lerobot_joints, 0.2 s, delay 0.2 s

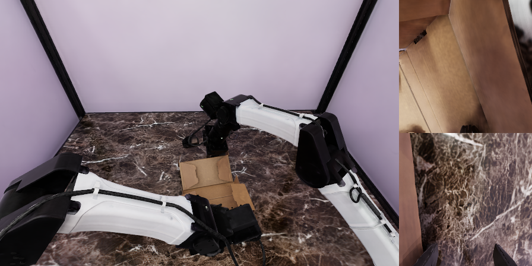R joints 42 149 137 -57 -5 -63, 452 -26 32, 22 30 -93, 95 16 28, 56. L joints -77 127 87 -33 -34 31, 194 -36 14, 60 -12 -80, -77 19 -61, 0. Camera -87 1 580, 76 0 -65, 0 -100 -1
{"right_j1.pos": 42.2, "right_j2.pos": 149.1, "right_j3.pos": 136.9, "right_j4.pos": -56.8, "right_j5.pos": -5.4, "right_j6.pos": -63.3, "right_grip.pos": 61, "left_j1.pos": -77.4, "left_j2.pos": 126.7, "left_j3.pos": 86.9, "left_j4.pos": -33.0, "left_j5.pos": -34.1, "left_j6.pos": 31.1, "left_grip.pos": 0}

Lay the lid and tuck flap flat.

{"right_j1.pos": 42.2, "right_j2.pos": 149.2, "right_j3.pos": 136.8, "right_j4.pos": -58.3, "right_j5.pos": -5.1, "right_j6.pos": -62.9, "right_grip.pos": 61, "left_j1.pos": -77.1, "left_j2.pos": 127.6, "left_j3.pos": 86.7, "left_j4.pos": -32.4, "left_j5.pos": -33.6, "left_j6.pos": 31.2, "left_grip.pos": 0}
